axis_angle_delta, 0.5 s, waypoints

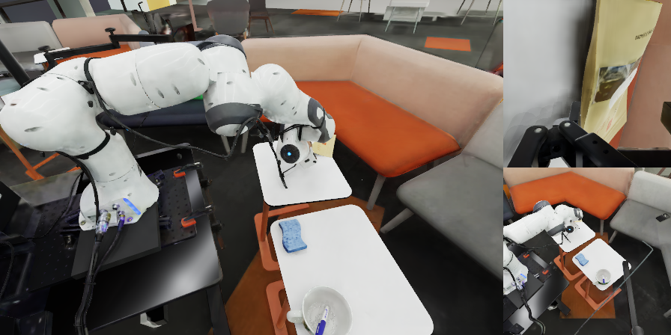R 727 195 48, 61 61 -50, 35 35 87, 80. Camera 220 -542 738, 20 69 -69, 94 -34 -6

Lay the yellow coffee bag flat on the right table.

position: 1.1 0.8 -0.4; rotation: -0.03 0.04 1.00 4.0; gripper: 8.0
